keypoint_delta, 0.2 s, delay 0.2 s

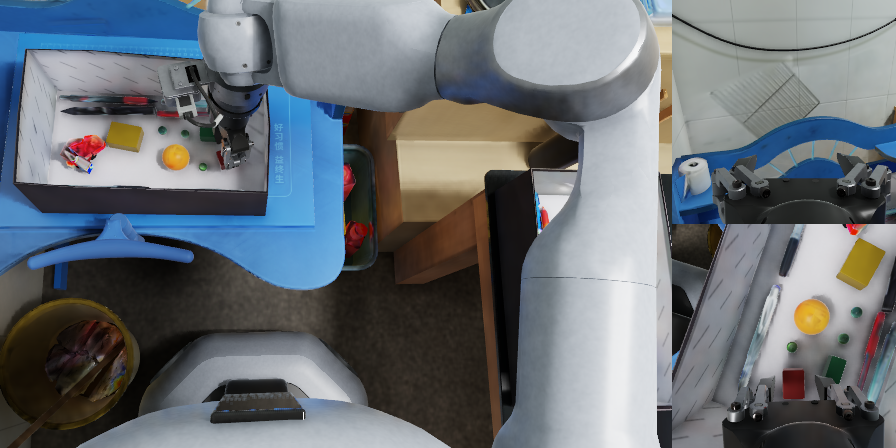R -59 858 294, -12 99 -11, -35 6 94, 46. L -334 579 249, 23 26 94, 97 0 -24, 90. Camera 906, 13 97 21, 99 -13 0

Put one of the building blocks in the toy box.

R500511499484502541516496456
